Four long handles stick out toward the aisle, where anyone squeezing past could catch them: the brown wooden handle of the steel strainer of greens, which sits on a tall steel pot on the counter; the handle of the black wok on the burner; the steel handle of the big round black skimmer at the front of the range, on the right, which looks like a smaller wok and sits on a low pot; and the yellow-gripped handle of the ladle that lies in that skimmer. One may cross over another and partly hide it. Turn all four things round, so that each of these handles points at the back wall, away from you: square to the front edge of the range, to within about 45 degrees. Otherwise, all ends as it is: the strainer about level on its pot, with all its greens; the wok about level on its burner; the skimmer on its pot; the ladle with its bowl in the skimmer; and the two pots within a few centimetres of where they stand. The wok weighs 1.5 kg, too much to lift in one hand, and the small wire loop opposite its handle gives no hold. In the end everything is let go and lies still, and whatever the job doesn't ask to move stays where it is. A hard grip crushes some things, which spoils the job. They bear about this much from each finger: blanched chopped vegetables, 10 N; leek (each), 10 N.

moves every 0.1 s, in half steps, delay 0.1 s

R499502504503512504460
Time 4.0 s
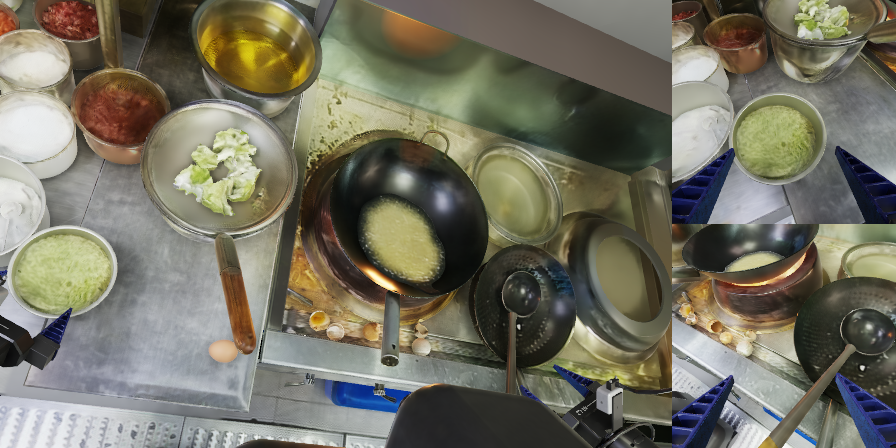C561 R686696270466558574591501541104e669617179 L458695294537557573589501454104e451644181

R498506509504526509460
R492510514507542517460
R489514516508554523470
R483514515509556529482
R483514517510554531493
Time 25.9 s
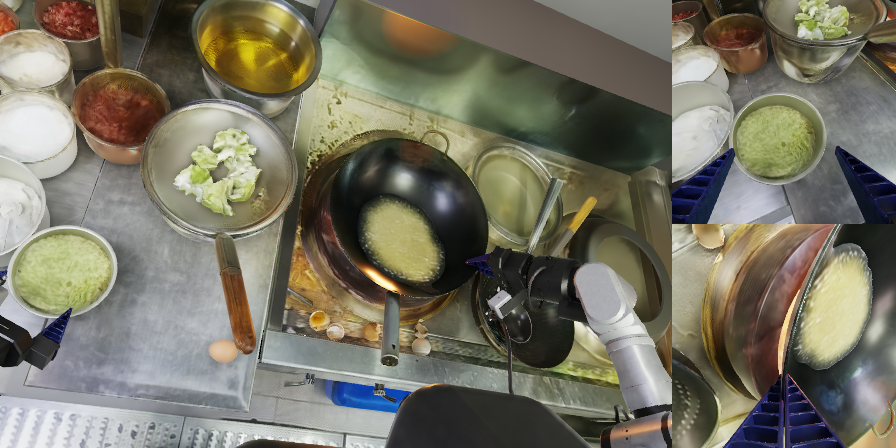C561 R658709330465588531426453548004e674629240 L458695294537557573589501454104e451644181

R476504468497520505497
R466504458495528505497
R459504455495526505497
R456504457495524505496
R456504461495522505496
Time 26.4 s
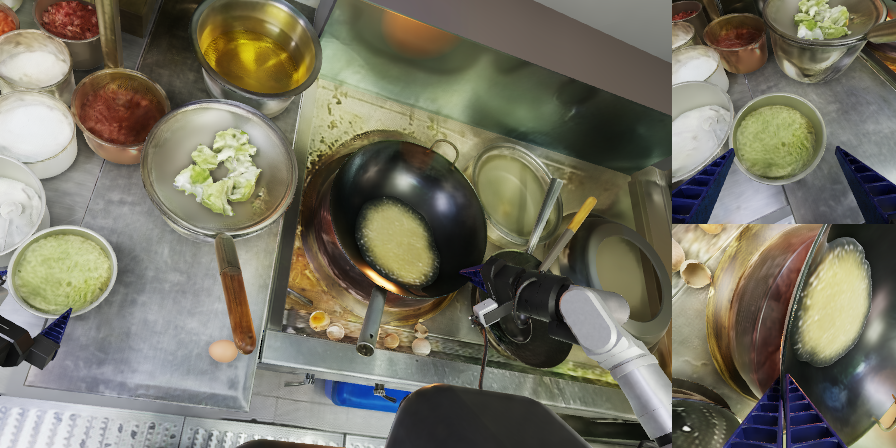C561 R653709323469588536441452565005e677623233 L458695294537557573589501454104e451644181

R457504467497520505496
R460502473498518502496
R461500475498516502496
R463500478498516502496
R464500480498516502496
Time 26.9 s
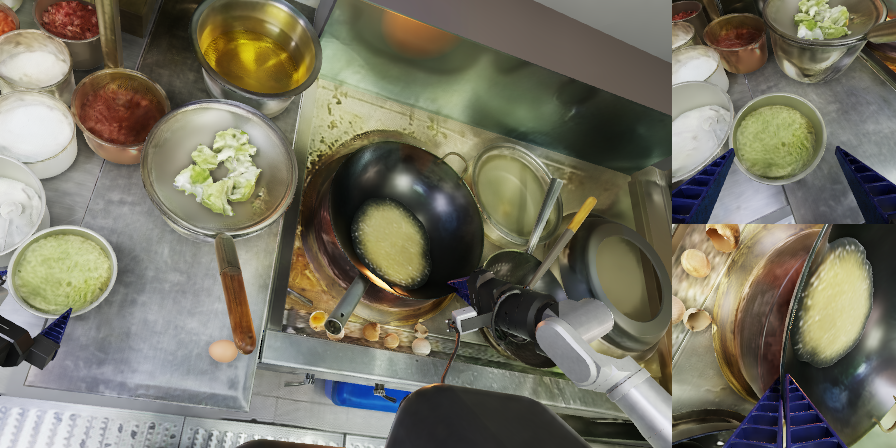C561 R645710317475588541456452576005e678618229 L458695294537557573589501454104e451644181

R464500480498516502496
R462500481498518502496
R458500483500518502496
R456500484500518502496
R465500486498512500496
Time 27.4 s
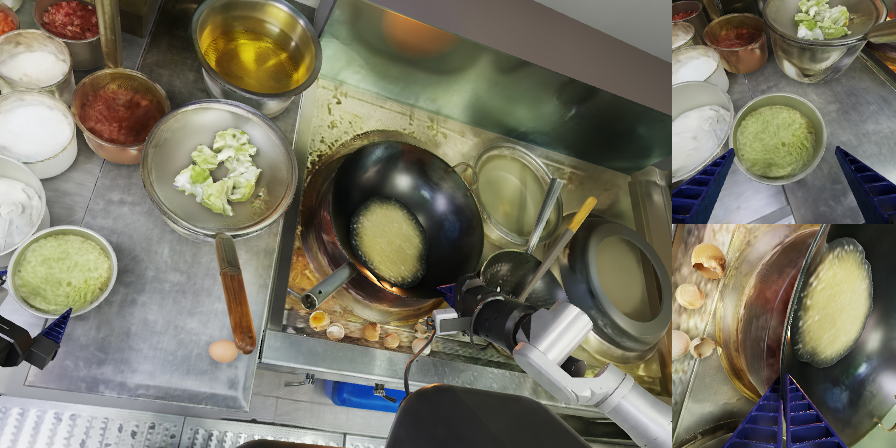C561 R638710314483588545472452583005e678618228 L458695294537557573589501454104e451644181

R472498489498506500496
R483498495498502502538
R489498498500500502538
R494496501500500500528
R494498499500498500509
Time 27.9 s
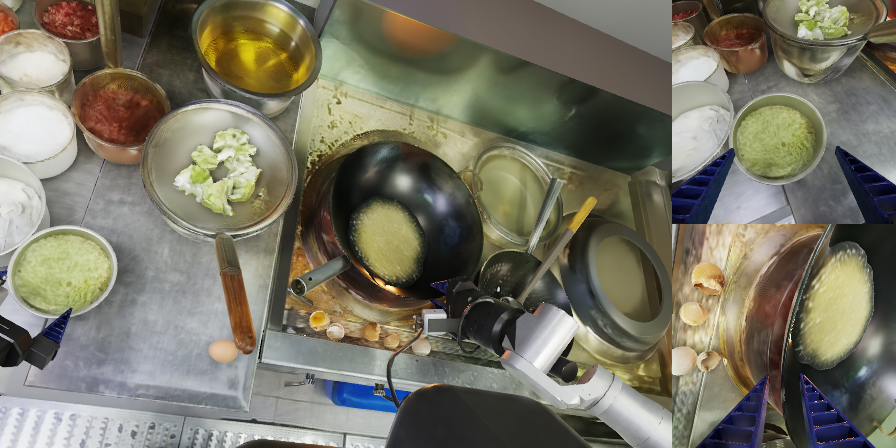C561 R635710312485588545477453585036e677620230 L458695294537557573589501454104e451644181

R494496499
R494494501
R496496501
hold
hold
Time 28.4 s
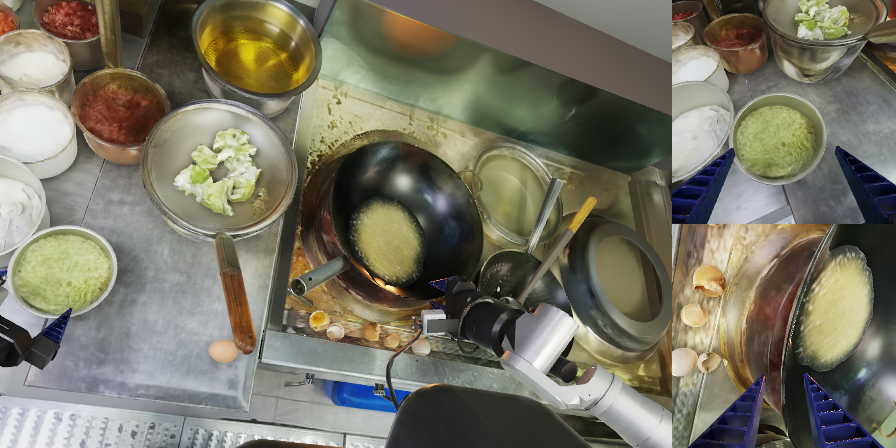C561 R634710312485588545476452585040e677620230 L458695294537557573589501454104e451644181

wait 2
R507500503498494502500
R513500504499488504500
R528500511499484506500
R532504508497480507500
R537502513499482506500
R533502514499484506500
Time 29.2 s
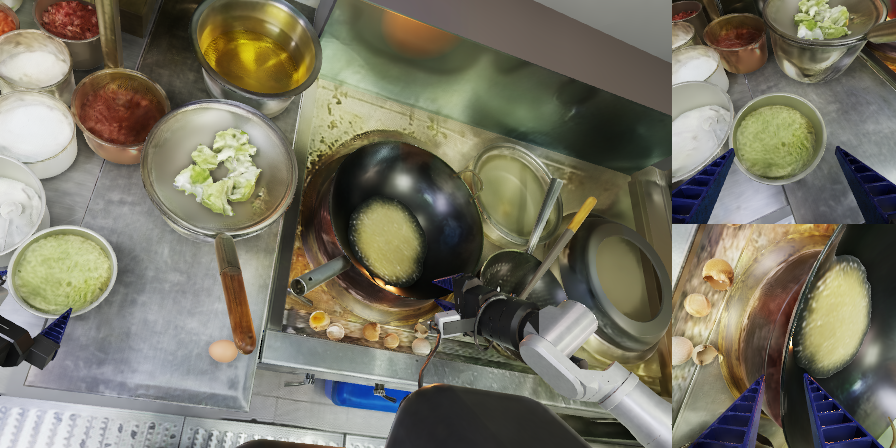C561 R637710313473588540465452581040e678618228 L458695294537557573589501454104e451644181

R535502514497482505500
R533502514497480505500
R536502520497478507500
R539504521496476509500
R534504520495480507500
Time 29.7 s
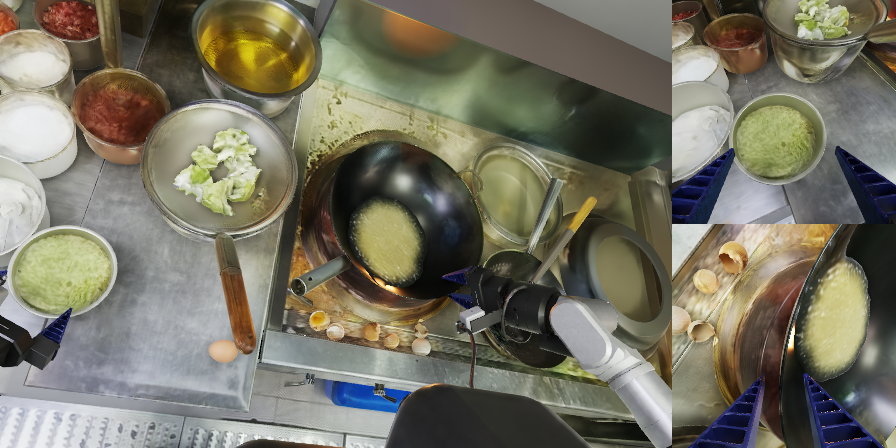C561 R644710317460587531451452572040e677622231 L458695294537557573589501454104e451644181

R528502519495484505500
R517498513498492502460
R510498508500500502460
R502500502500500500473
R502502500500500500493
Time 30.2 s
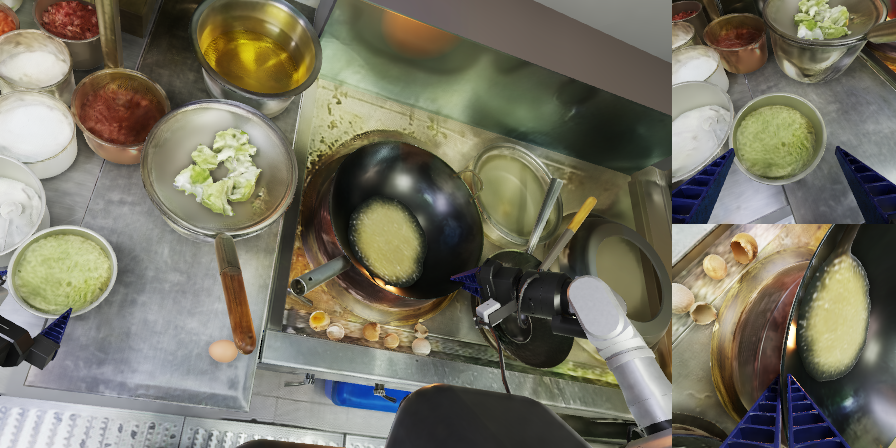C561 R648710320455586524445452568006e676627236 L458695294537557573589501454104e451644181

hold
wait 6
R491502494498506502497
R481502487497512505497
R461502477494520511497
R446504469493528516496
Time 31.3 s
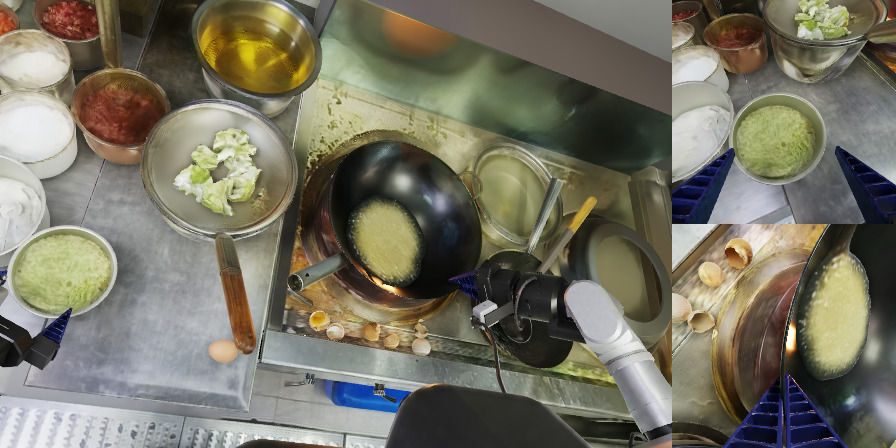C561 R646710318454585527452451573005e676626234 L458695294537557573589501454104e451644181

R435504467493530518496
R431502470495528517496
R432502476497528515496
R431500480499528514496
R443498486500522512496
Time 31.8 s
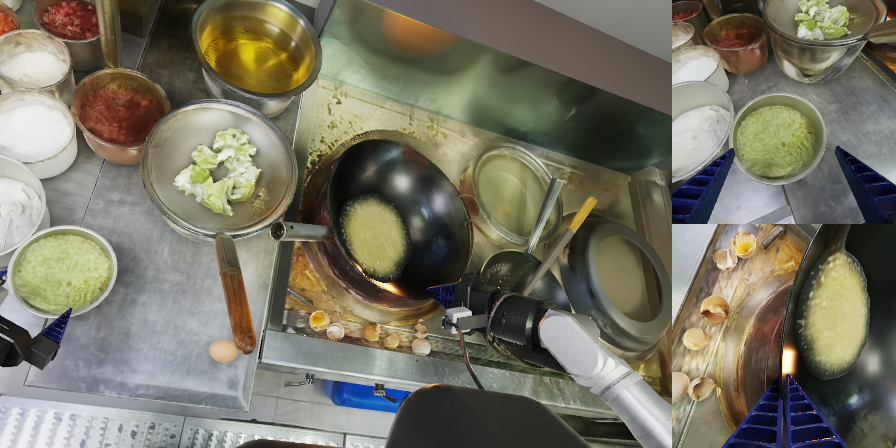C561 R632711313452579537482450585005e678622228 L458695294537557573589501454104e451644181

R450498491500516510496
R466498494499510506496
R477498496499506504496
R487498498
R492498499
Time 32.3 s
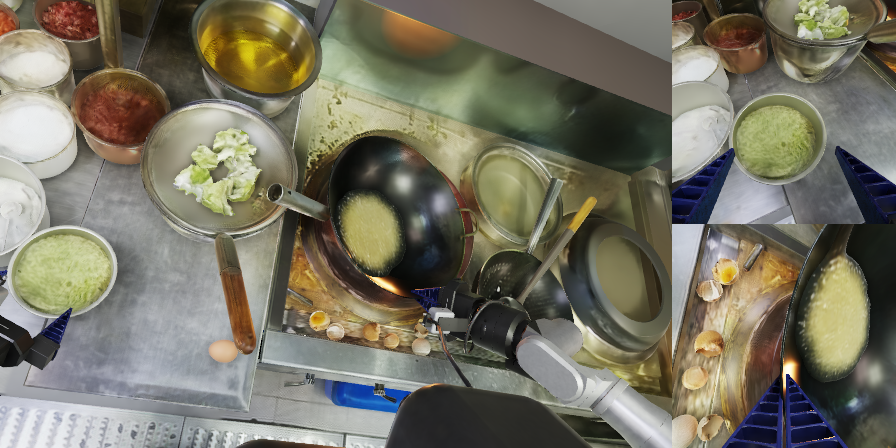C561 R623711311452577543497450586005e678620227 L458695294537557573589501454104e451644181

R494498499
R494498499
R496498499
R496498499
R496498499
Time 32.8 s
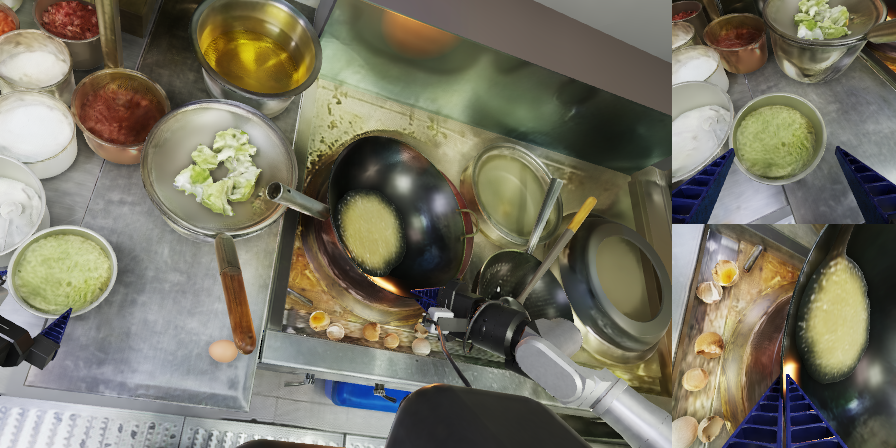C561 R623711311452576543497450586005e678620228 L458695294537557573589501454104e451644181

hold
hold
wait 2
R488500500500506502496
R476500502501512504496
R474498501501512504496
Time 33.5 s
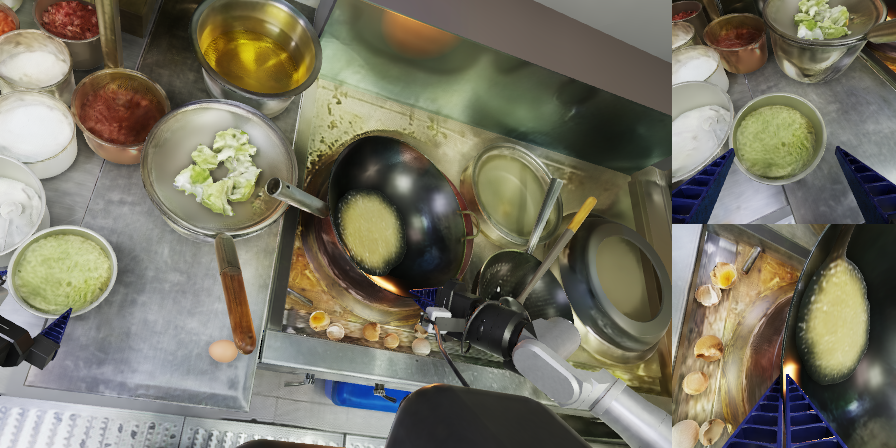C561 R622711311453576544500450586005e678621228 L458695294537557573589501454104e451644181

R472498501501512504496
R470498503501514506496
R470498503501512506496
R471498505503514504496
R471500507503516504496
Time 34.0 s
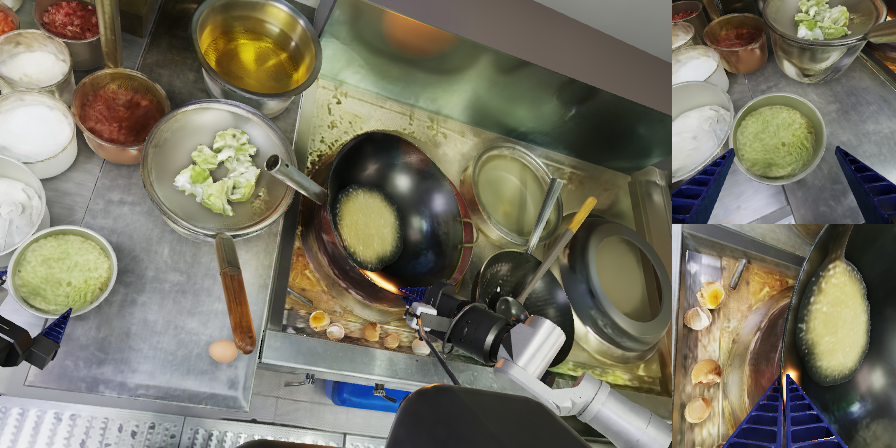C561 R615711312456575550512449585005e678624229 L458695294537557573589501454104e451644181

R469498506501516506496
R474498505501510504496
R474498505501512504496
R471498507501516504496
R467498508501516504496
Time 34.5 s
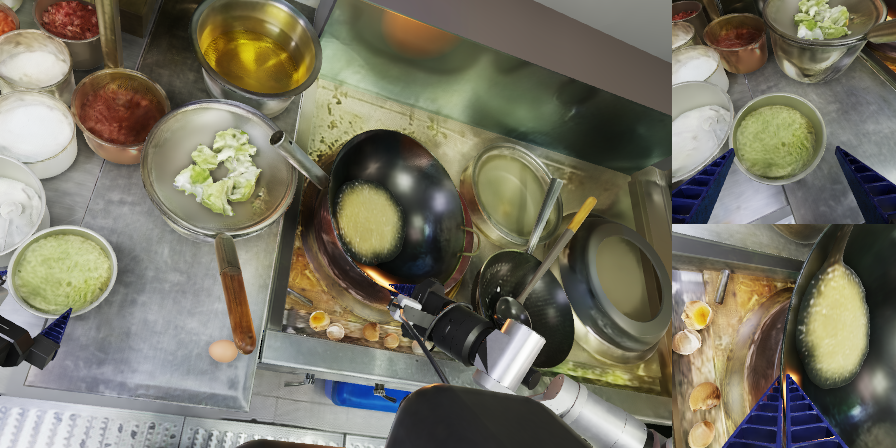C561 R609711314462573557525449582005e676634230 L458695294537557573589501454104e451644181

R467498506500516502496
R473500509500520498496
R474498513499522496496
R472498513497520496496
R474498515497522494496
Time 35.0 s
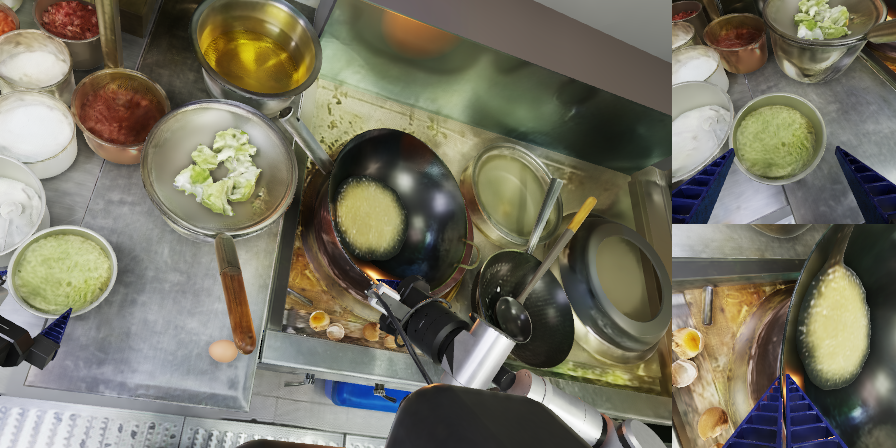C561 R602711316473574562539450577005e670648236 L458695294537557573589501454104e451644181

R477498517497524492496e446558551
R481498518497522492496
R481500518497522492496
R479500518497522492496
R481500518497520494496e460464581
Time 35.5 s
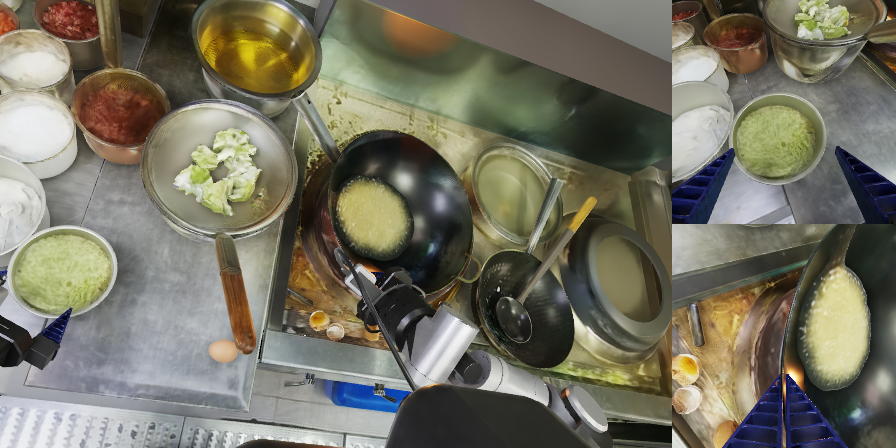C561 R596711319491578562551450570005e657658250 L458695294537557573589501454104e451644181

R483500519495522495496e467398610
R488500521494522489496
R490496522496520489496
R493494528498520490496
R491496528496524491496
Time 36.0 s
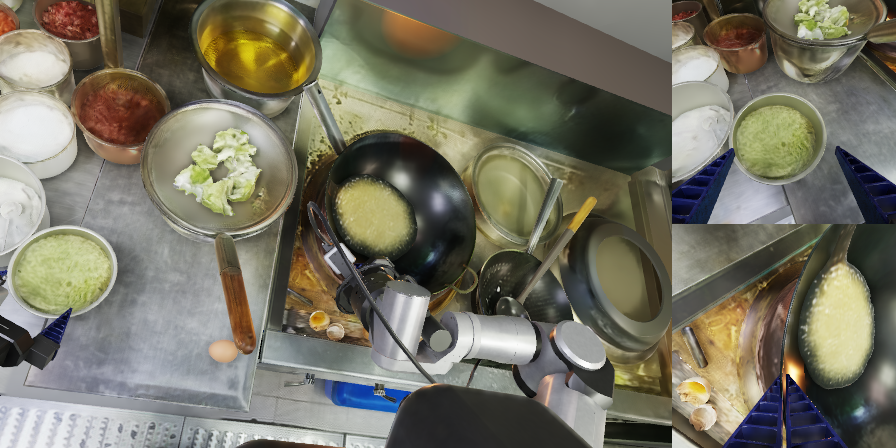C561 R591711323506581558562451562005e644641271 L458695294537557573589501454104e451644181

R491496526495522493496e431446545
R489496527495522493496
R487498527495524495496
R489496528495524495496
R497494529497522494496e444474516
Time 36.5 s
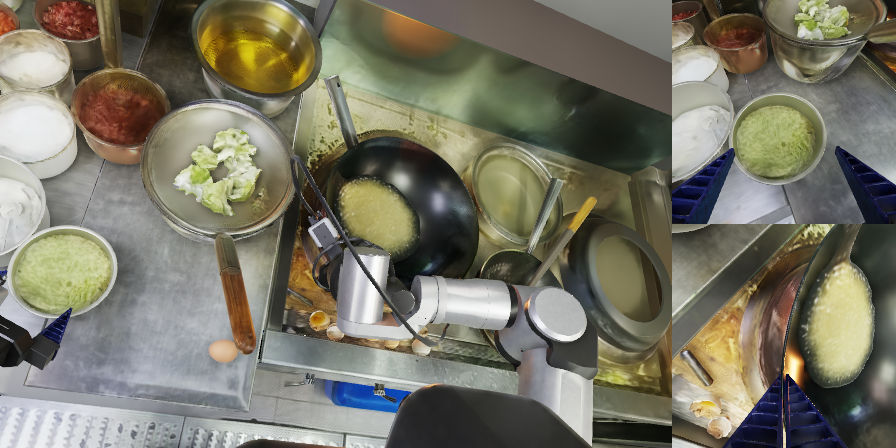C561 R586711328520584550570452552005e628632281 L458695294537557573589501454104e451644181

R499494527497520494497
R498496525497518496497
R498496521497518496497
R495494519495516497497e454474506
R497494519495514497497e456470504
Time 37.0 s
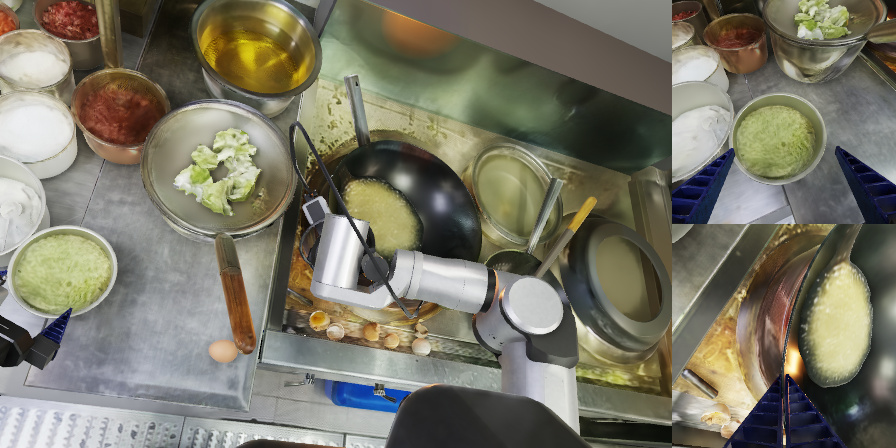C561 R584711332530585542576452543004e616628284 L458695294537557573589501454104e451644181

R500496520500512498497
R501498518500512498497
R501498514498512498497e467484500
R500496512498510498497e465478498
R501496514500508498497
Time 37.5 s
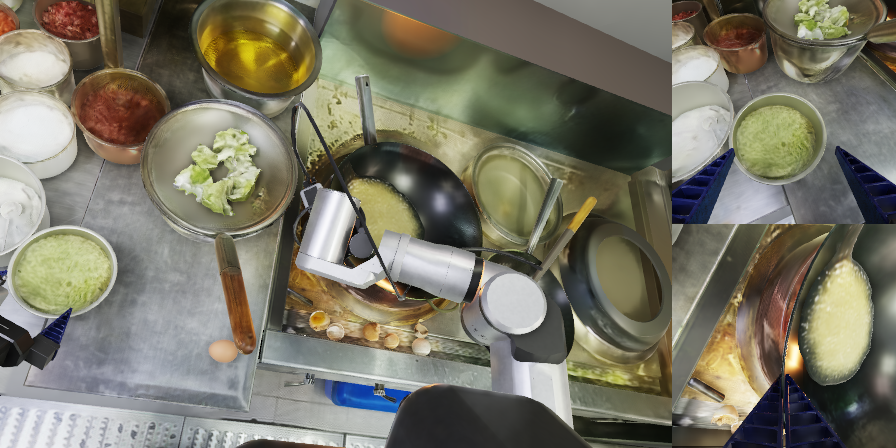C561 R582711335535586536580452537004e607624284 L458695294537557573589501454104e451644181

R503496514500508498497
R502496512500508498497
R504496511500508498497e475484497
R504496509500508500497e473482497
R504496511500506498497
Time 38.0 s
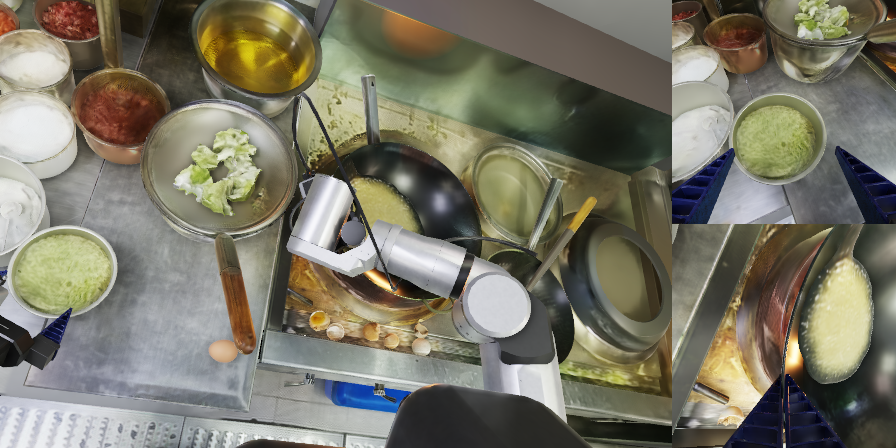C561 R581710337537587533581452533004e600623283 L458695294537557573589501454104e451644181

R504496511500506498497
R504496511500508498497
R504498509498508498497
R506498509498508498497
R506498509498508500497
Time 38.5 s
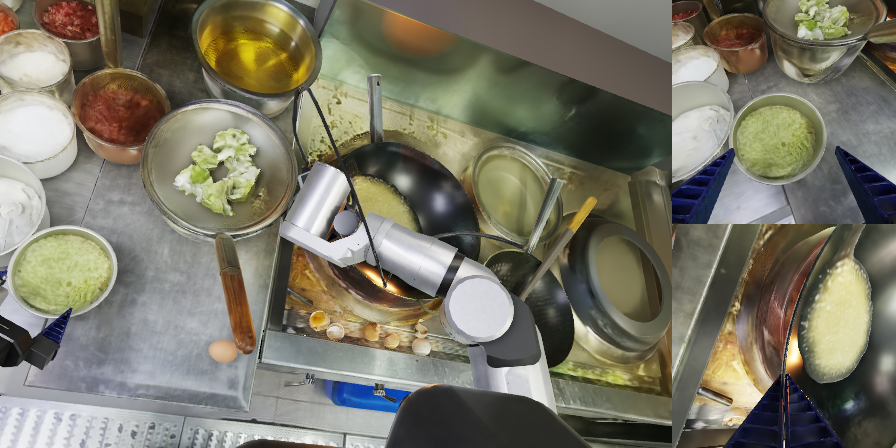C561 R580710339539587530582452530004e595623283 L458695294537557573589501454104e451644181

R505498507500508500497
R507498505500506498538
R509500502500504498538e491498498
R506502501500502500529
R507498505502500498510
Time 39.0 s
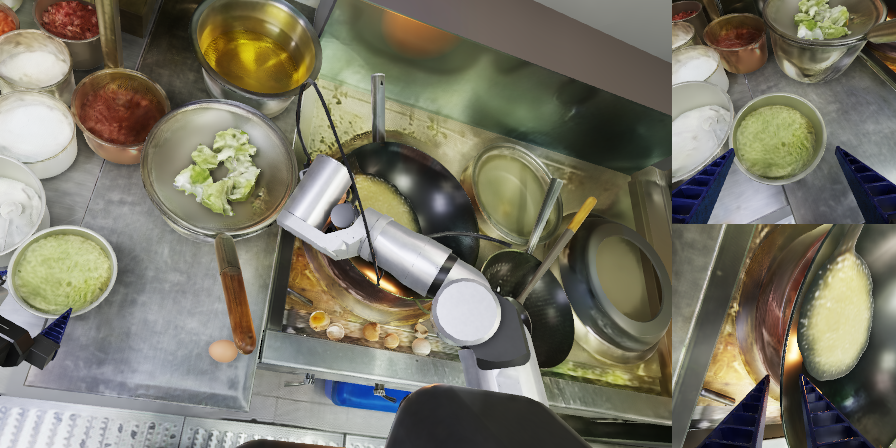C561 R580710340540587527584453528036e592625282 L458695294537557573589501454104e451644181

R505498503
hold
hold
hold
hold
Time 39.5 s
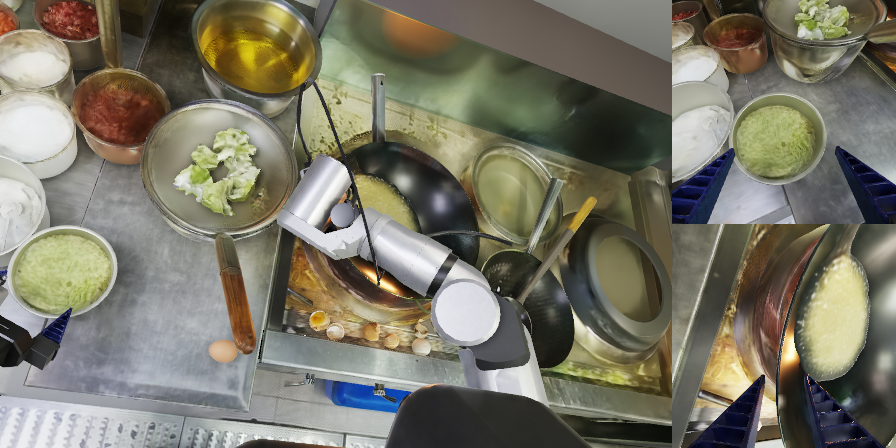C561 R581709340541587528583452527041e592624282 L458695294537557573589501454104e451644181

hold
hold
hold
R491482494 L505500505495494497474
R484464489 L510500512493490495474
R482438481500496500500 L524500522490484492485
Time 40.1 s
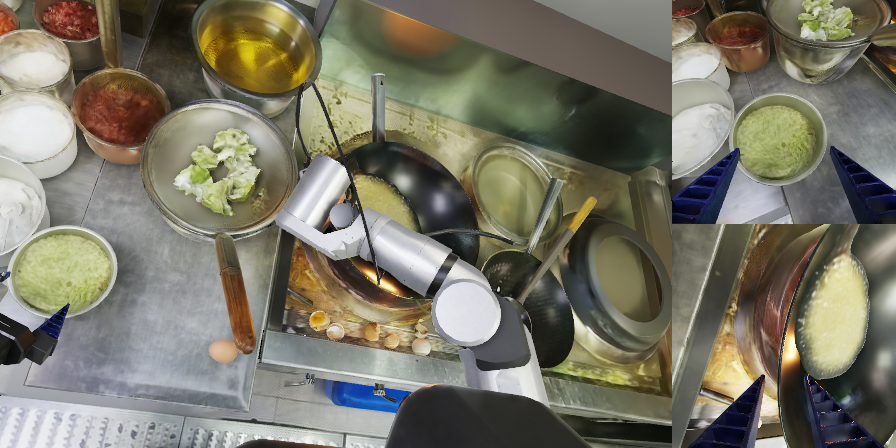C561 R580708339541587527583452528041e593622282 L458695295535558574591499458086e451643182

R483424475500492502500 L534502528486478488500
R502430475500478502500 L552500539506486497500
R520444476500466500500 L564500549526494507500e514546499
R540448474500458500500e589416488 L571496552540508517500e532578496
R547446471500454500500e600418478 L569488554549520525500
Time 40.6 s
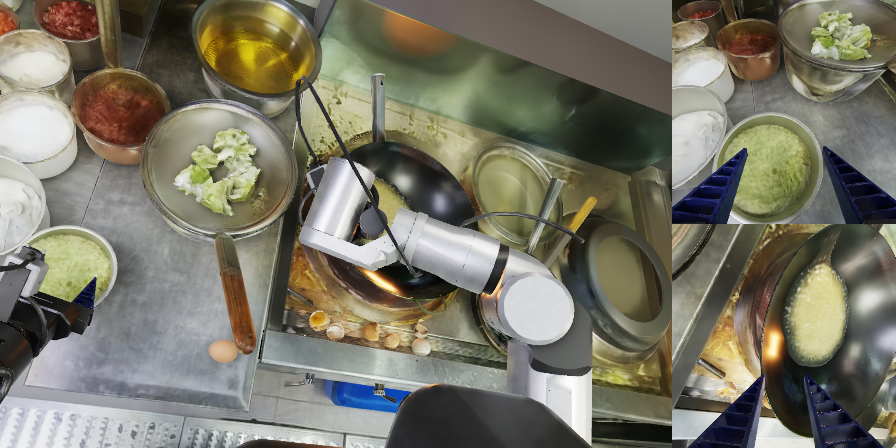C561 R581692334535587534578453542041e606607281 L468695305526552581595502469078e447643185

R567444467502448498500 L575488551548526528500
R568448463500442498500 L580488548544530527500
R572452460500438500500 L574490537532534517500
R574456460500438500500e658494420 L562502525520534509500
R572466460500442500500e648516412 L552514519514538508500e413382669
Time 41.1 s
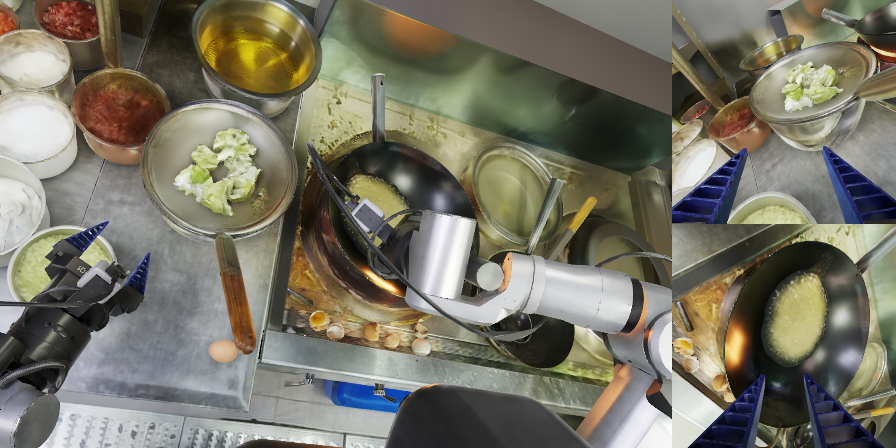C561 R598679326514587547547452574041e637592269 L486691318540525588581536453078e442645198

R566476463500446502500 L557514520513546504500e458432656
R557484467500452502500 L548504520515550503500
R554486472500458502500 L540496519517554503500
R550492472500462502500 L531494515515554505500
R551494476500466500500e549522414 L525492512514554508500
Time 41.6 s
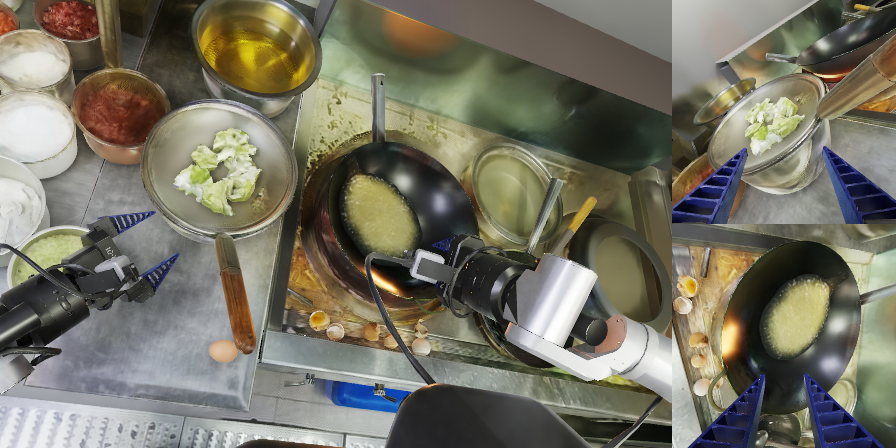C561 R614673318491587549508452587041e665595245 L500691322575515565553545428078e432630233

R546500475498468500500 L520492510510556510500
R541496482500468502500 L519492513508558513500
R542496484500470502500 L519492515505558517500
R544498484500474500500 L519494515502556522500
R536500487500480500500 L521492512500554531500
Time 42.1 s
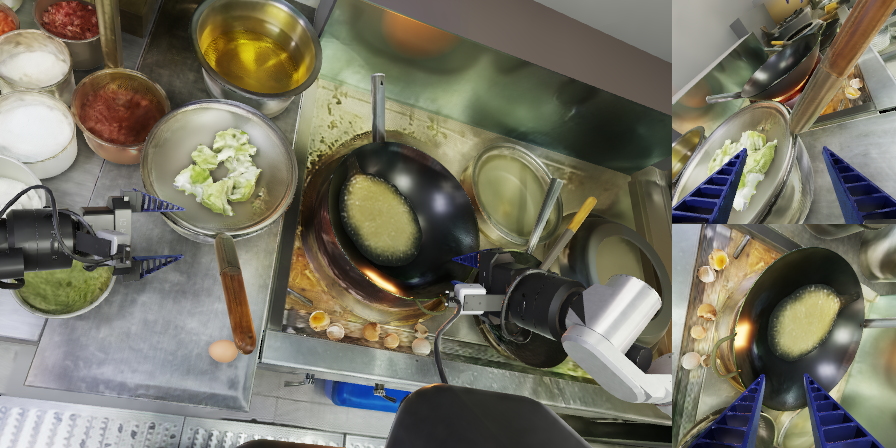C561 R624672313477587543480452586041e673598227 L506690322596523518504552414078e437635253

R526500489500486502500 L523492512498552535500
R515502495 L527486511501548540500
R508502499 L526486509504544544500
L526482507512542545500
L527482505519540545500
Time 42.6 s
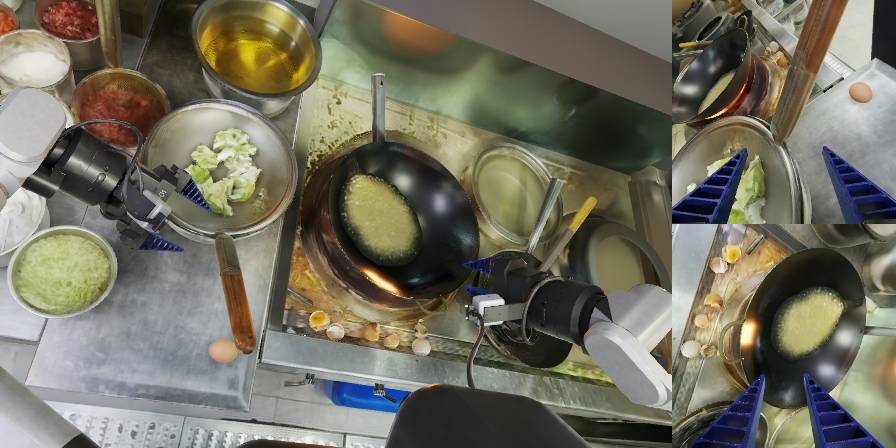C561 R629672311472587541473452583041e675599222 L512689323580556478450542424078e450631273

L527482501524542542500
L530484497526544540500
L531486492523546538500e547440532
L534486488523548538500e553438533
L524490489516540532500
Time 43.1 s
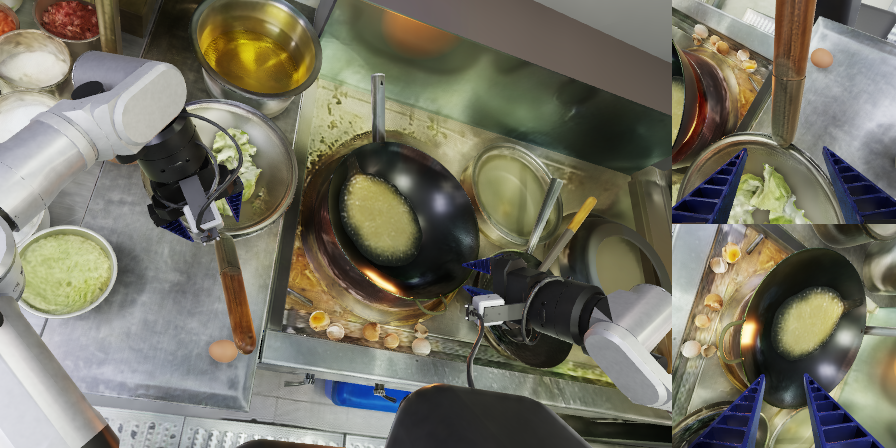C561 R629672311472587541473452583041e675599222 L518686322542585469413528459078e461619283

L520490488508530521500
L507496495502514512500
L504498499e511484502
Le504488499
hold
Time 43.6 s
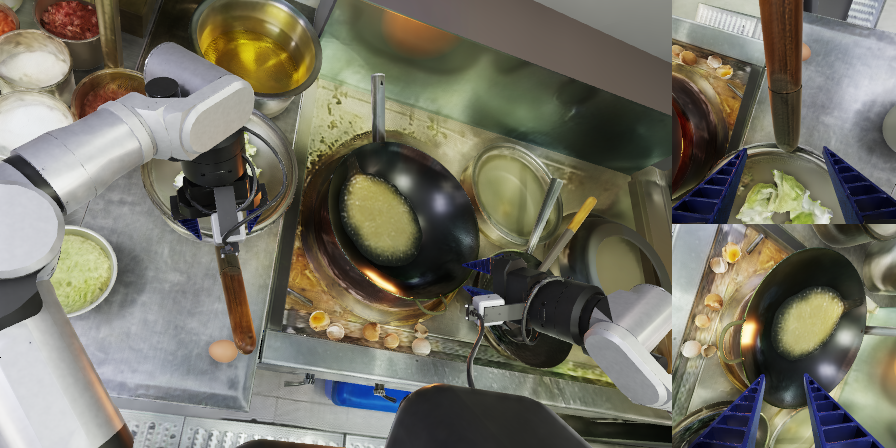C561 R629672311472587541473452583041e675599221 L522685320525591468404517476078e468613287

hold
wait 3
L506524491
L513548481502498500500
L511562473
L512560475
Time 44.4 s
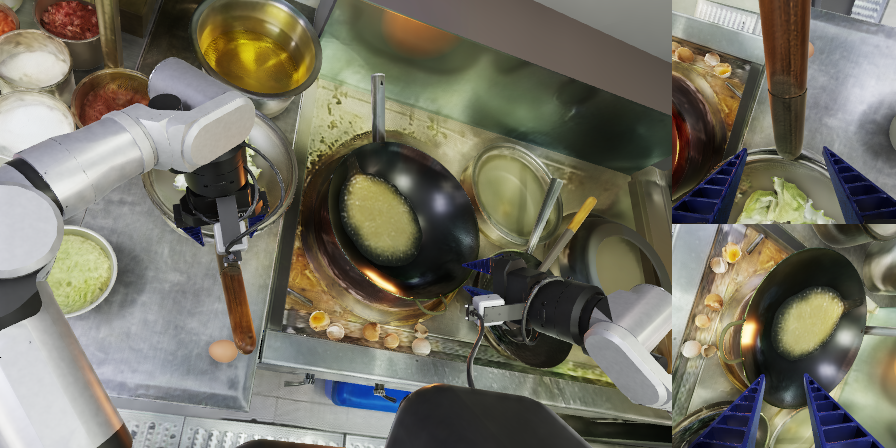C561 R629672311472587541473452583041e675599221 L524691319525592469405518475078e468614287

L510546480e504498501
L509534484e507492503
L501514496500502500460
L502504498500502500460
L500500498500500500460
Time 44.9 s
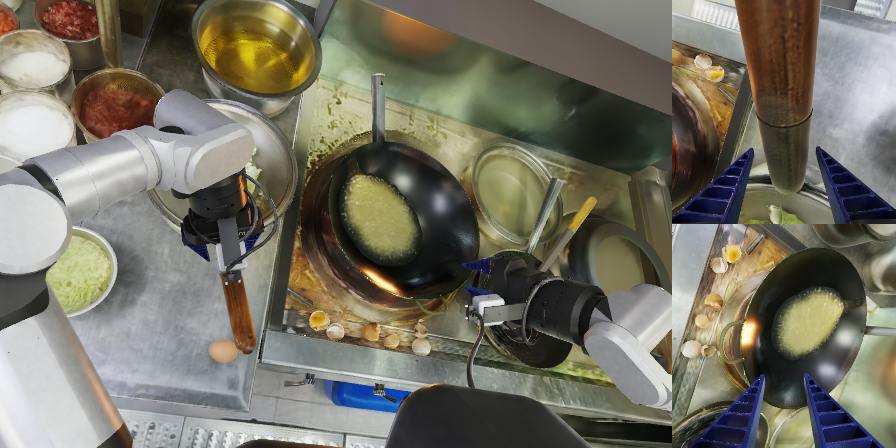C561 R629672311472587541473452583041e675599221 L525699315525592469405518475055e468615287

L500500498500500500460
L502500500500500500465
L502500500500500500465
L500500500500500500465
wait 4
L513492502500494500490
L523484504500486500490
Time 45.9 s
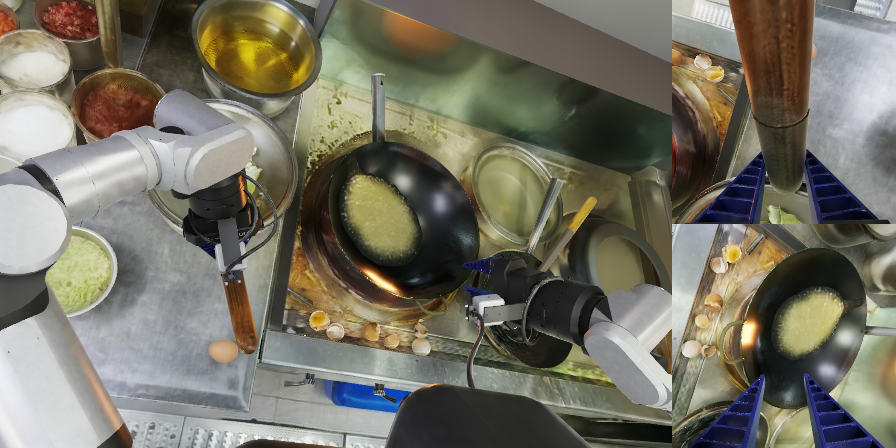C561 R629672311472587541473452583041e675599221 L526699315525592469405518474036e468615287

L545474510500474498490
L562468517500464498490
L568476526502462498490
L567486530502462498490
L561494535502462498490
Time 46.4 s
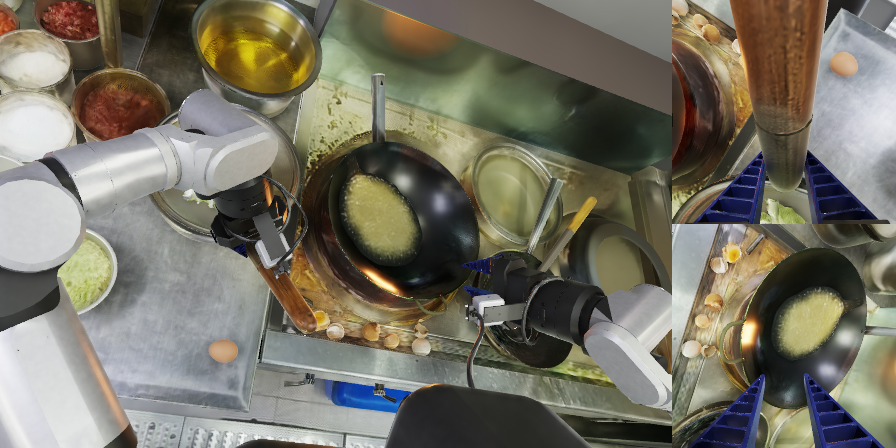C561 R629672311472587541473452583041e675599221 L539694318534591476416517448036e471613288

L558496540499460496490
L555498545499460496490
L552498549499460496490
L547498554501460496490
L545496557501460496490
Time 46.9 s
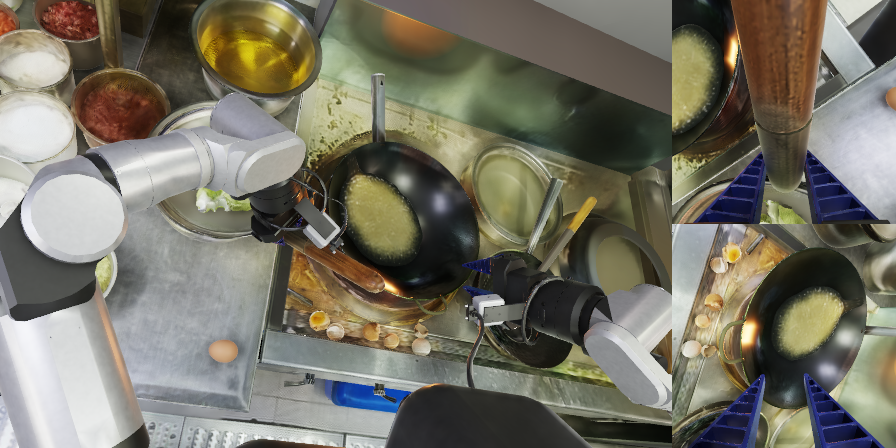C561 R629672311472587541473452583041e675599221 L553694328543589488441518421036e479613291

L541496557501462494490
L536498562501460494490
L528498566501460494490
L525498567501460494490
L521498569501460494490
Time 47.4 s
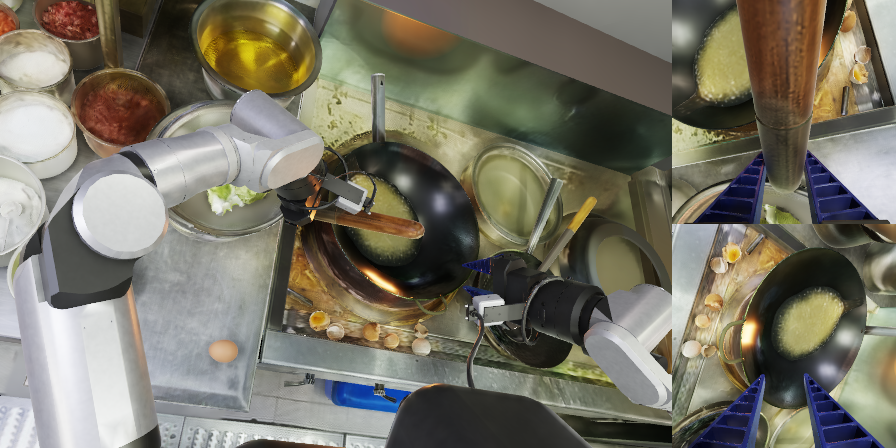C561 R629672311472587541473452583041e675599221 L564694342550587504474519405036e487614293

L517500570501460492490
L513498571502460491490
L509498572502460491490
L501500571502462491490
L497500572504460491490
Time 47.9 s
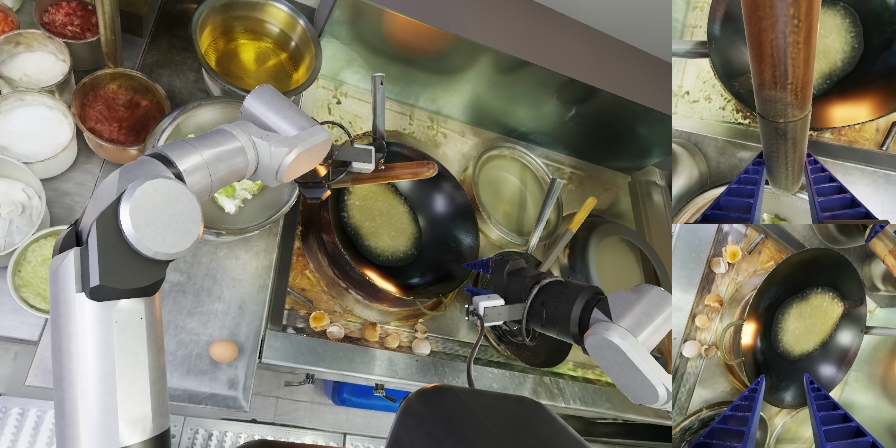C561 R629672311472587541473452583041e675599221 L568693360551583523511520403036e494615295

L489500573507460493490
L486498570507462493490
L483496570506462491490
L478498569506462491490
L472498568509462492490
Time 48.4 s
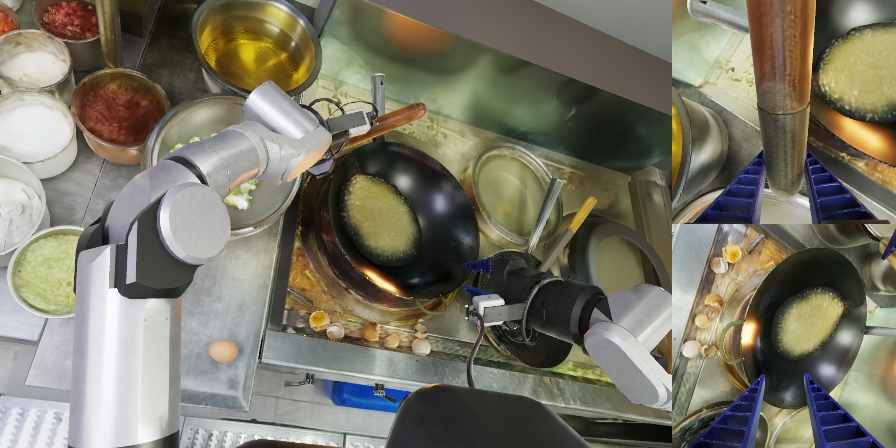C561 R629672311472587541473452583041e675599221 L566693377546577544546521414036e499617295

L465500565509462494490
L461498562511462494490e512514500
L458498559511462494490e510518500
L458500550511464494490
L456502547511466496490
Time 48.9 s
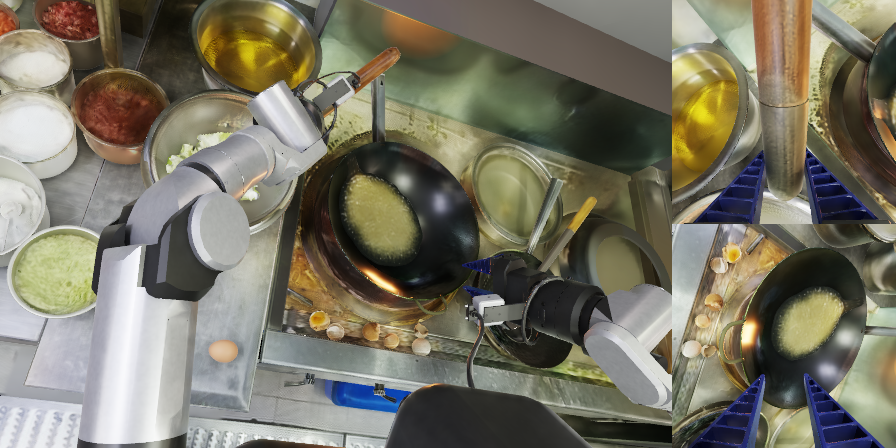C561 R629672311472587541473452583041e675599221 L557693393532569565575523438036e504620295

L453504543512470498490
L451506542512468498490
L446518536510468498490
L445530533510466498490
L457530522508474499490
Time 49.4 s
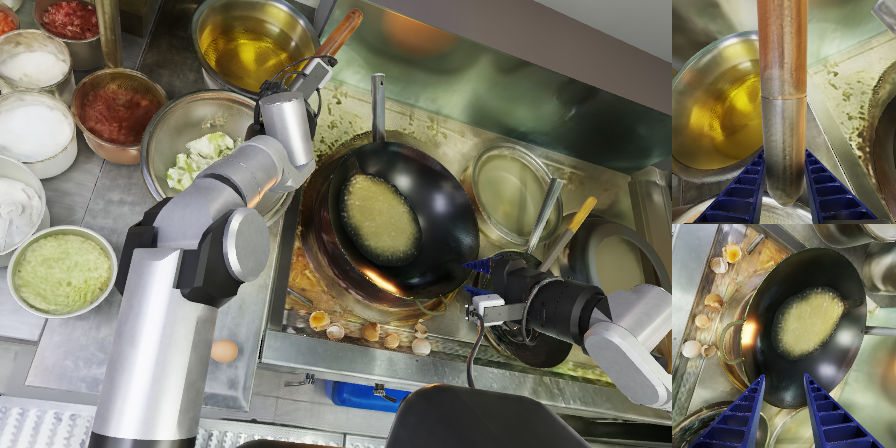C561 R629672311472587541473452583041e675599221 L546694404513561578590525465037e510624295

L474524513506486499490
L487512506504494499531
L492512499500498502531
L495510497498500502527
L498502500500500500508
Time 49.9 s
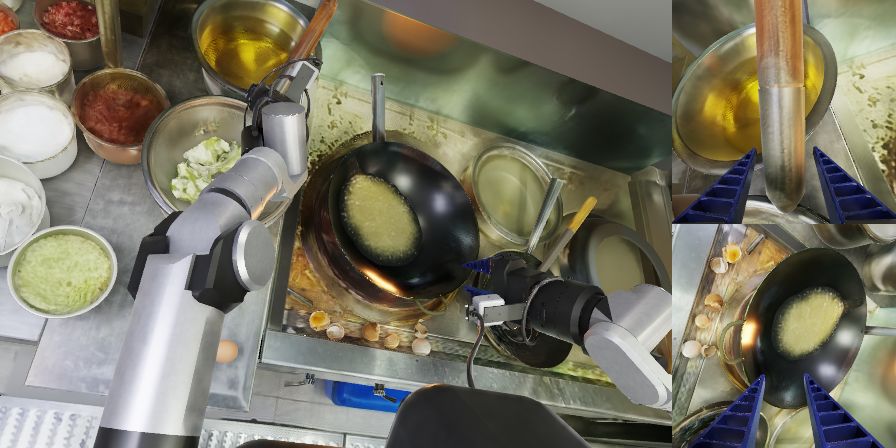C561 R629672311472587541473452583041e675599221 L541698406506558581593526475062e513631294

hold
hold
hold
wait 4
L501494492
L499488484
